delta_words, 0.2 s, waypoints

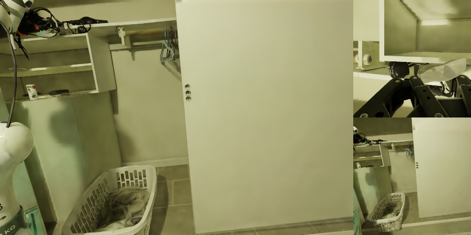R -675 -332 1081, 21 25 95, -98 2 21, 38. Camera 859, -2 22 97, 100 9 0

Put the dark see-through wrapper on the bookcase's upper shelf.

R right 19 down 57 away 1 tipnear 1 tipleft 1 close 37
